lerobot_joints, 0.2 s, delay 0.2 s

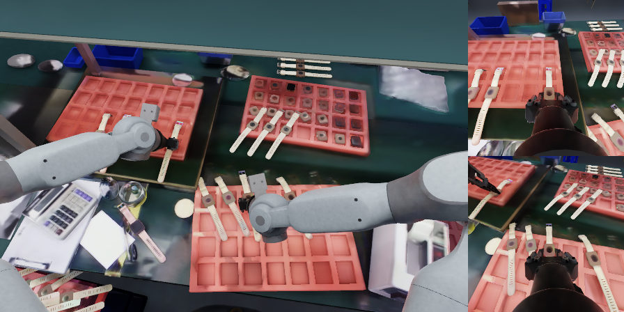R joints -133 -68 78 113 142 4 45, 472 -9 34, 48 15 -87, 30 -95 0, 38. L joints 130 39 -82 -93 -133 27 -35, 620 279 92, 50 -3 -87, -6 -100 0, 38. Camera 118 3 877, 52 6 -85, 11 -99 0
{"right_j1.pos": -132.9, "right_j2.pos": -68.5, "right_j3.pos": 77.5, "right_j4.pos": 113.1, "right_j5.pos": 142.5, "right_j6.pos": 4.0, "right_j7.pos": 45.3, "right_grip.pos": 38, "left_j1.pos": 130.0, "left_j2.pos": 39.2, "left_j3.pos": -81.9, "left_j4.pos": -92.9, "left_j5.pos": -132.9, "left_j6.pos": 26.8, "left_j7.pos": -34.6, "left_grip.pos": 38}

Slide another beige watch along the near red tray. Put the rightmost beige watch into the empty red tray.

{"right_j1.pos": -131.0, "right_j2.pos": -67.5, "right_j3.pos": 78.0, "right_j4.pos": 114.4, "right_j5.pos": 143.3, "right_j6.pos": 2.7, "right_j7.pos": 45.4, "right_grip.pos": 51, "left_j1.pos": 126.3, "left_j2.pos": 39.7, "left_j3.pos": -79.0, "left_j4.pos": -94.1, "left_j5.pos": -135.0, "left_j6.pos": 26.7, "left_j7.pos": -34.6, "left_grip.pos": 51}
